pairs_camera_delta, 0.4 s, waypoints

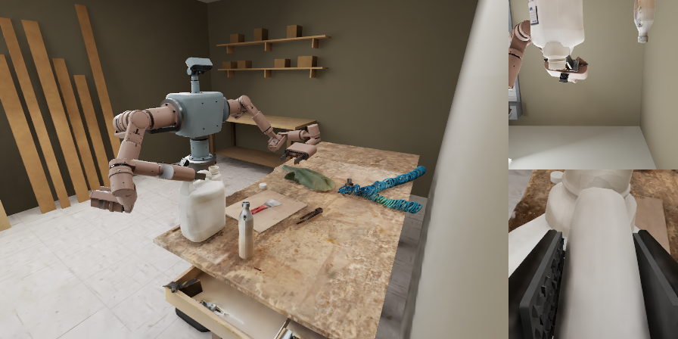R -221 27 1044, 58 13 80, 80 9 -60, 28. L 187 -50 1398, -62 42 -67, 78 21 -59, 82. Camera 662, 0 -94 -34

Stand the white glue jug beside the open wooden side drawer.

R: position x=+0 y=+14 z=+5 rotation rx=+0.3 ry=+0.3 rz=-0.5 grip=-20 | L: position x=+0 y=+0 z=+0 grip=+1
